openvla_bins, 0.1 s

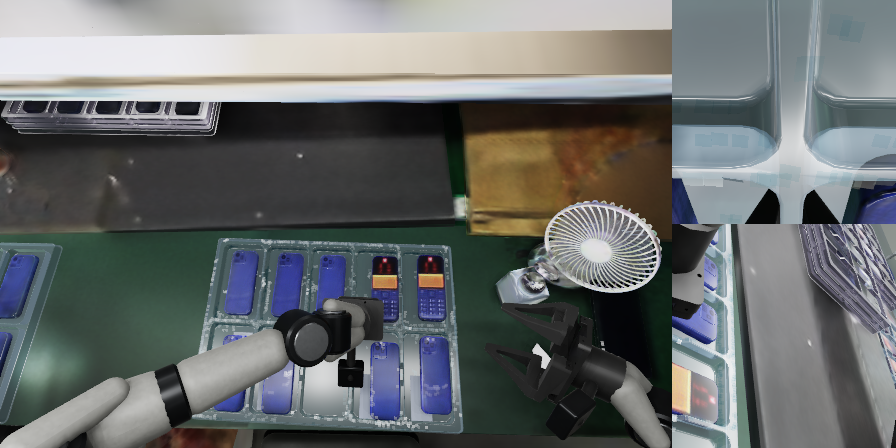R 225 144 537, -85 -34 41, 11 -86 -49, 72. L 32 164 746, 6 7 100, -100 -3 6, 6. Camera 772, -3 -39 -92

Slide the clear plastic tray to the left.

128 128 128 128 128 128 203 119 128 128 128 128 128 0
